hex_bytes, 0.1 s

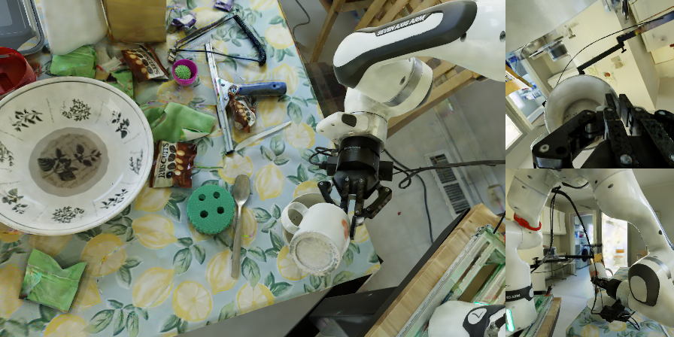R 267 622 134, -25 -4 -97, 86 -46 -20, 9. Camera 795, 15 92 35, 99 -16 0

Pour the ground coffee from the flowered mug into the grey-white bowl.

800800800800800800FF2
